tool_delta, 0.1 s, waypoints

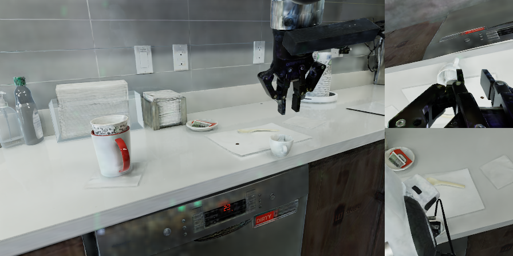R 207 127 522, 9 97 22, -98 13 -14, 28. Camera 286, -1 30 95, 100 4 0

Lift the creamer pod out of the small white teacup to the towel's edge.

R475495514501505528484
